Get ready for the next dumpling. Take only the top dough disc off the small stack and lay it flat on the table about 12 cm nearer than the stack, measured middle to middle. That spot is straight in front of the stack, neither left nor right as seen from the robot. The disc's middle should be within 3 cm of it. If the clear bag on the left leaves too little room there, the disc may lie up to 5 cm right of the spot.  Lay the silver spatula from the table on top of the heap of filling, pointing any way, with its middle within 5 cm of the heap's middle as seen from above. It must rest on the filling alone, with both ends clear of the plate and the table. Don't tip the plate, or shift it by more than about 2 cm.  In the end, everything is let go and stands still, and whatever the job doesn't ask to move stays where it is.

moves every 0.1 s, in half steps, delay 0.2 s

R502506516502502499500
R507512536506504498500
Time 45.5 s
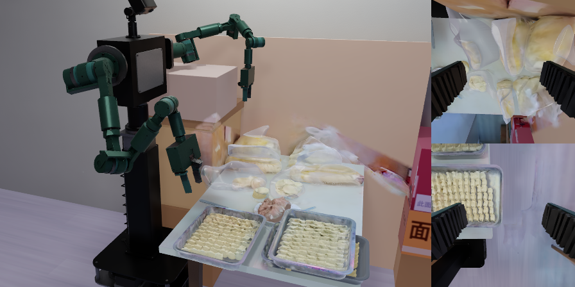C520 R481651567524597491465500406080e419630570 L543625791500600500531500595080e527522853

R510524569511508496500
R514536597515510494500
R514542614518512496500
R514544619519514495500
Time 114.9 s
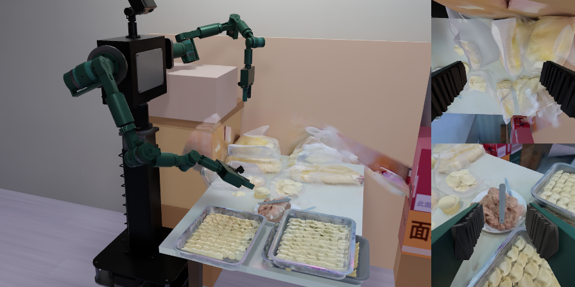C520 R540688648579555526532499405044e427630586 L543625791499600500531500595080e527522853

R488516502e361588788
R494510500e359590788
R496506501e359590788
R496502501e359590790
Re359590788
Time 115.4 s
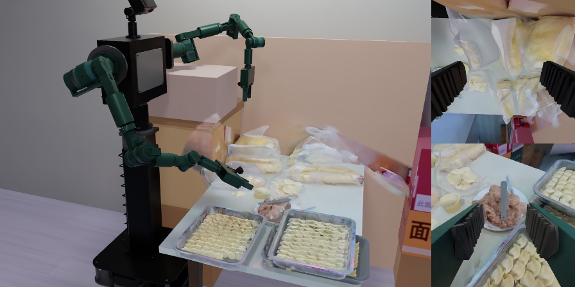C520 R539689649578556527533500405044e427630586 L543625791499600500531500595080e527522853

Re359590790
Re359590790
Re359590790
Re359590790
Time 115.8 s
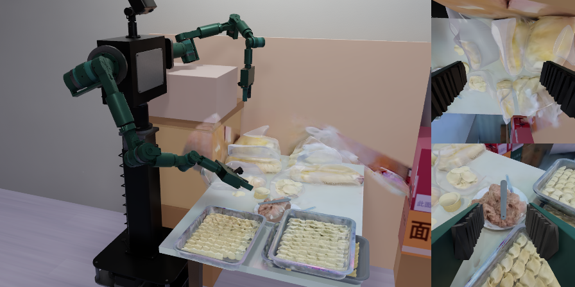C520 R538690649578557527532500405044e427630586 L543625791499600500531500595080e527522853

Re359590790
Re359590790
Re359590790
Re359590790
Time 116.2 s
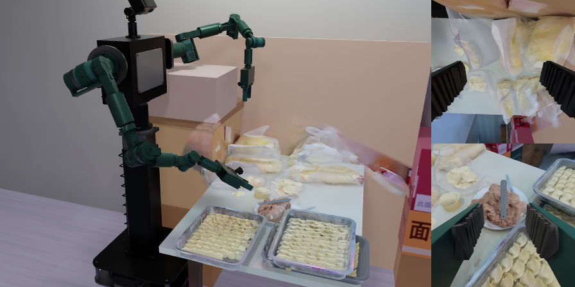C520 R538690649578557527532500405044e427630586 L543625791499600500531500595080e527522853

Re359590790
Re359590790
Re359590790
Re359590790
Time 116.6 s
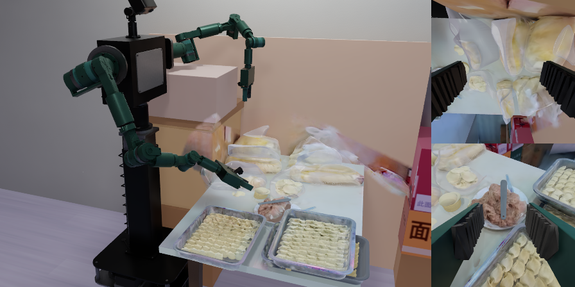C520 R538690649578557527532500405044e427630586 L543625791499600500531500595080e527522853

Re359590790
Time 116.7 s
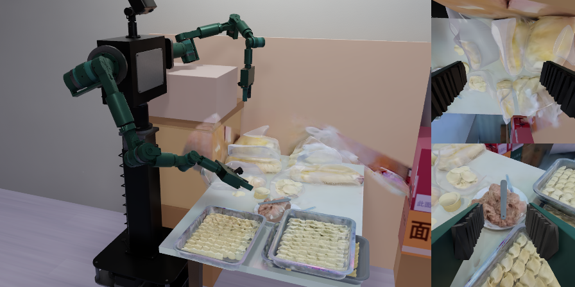C520 R538690649578557527532500405044e427630586 L543625791499600500531500595080e527522853

done
